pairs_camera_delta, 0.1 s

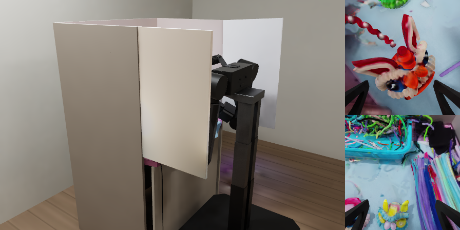R 62 -54 2086, -60 48 64, 58 -28 76, 98. L -121 163 1804, -16 58 80, 95 -12 28, 99. Camera 798, 0 -94 -34

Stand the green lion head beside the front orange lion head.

R: position x=+0 y=+0 z=+0 grip=+2 | L: position x=-19 y=-67 z=-2 rotation rx=+8.0 ry=-10.4 rz=+0.3 grip=+1
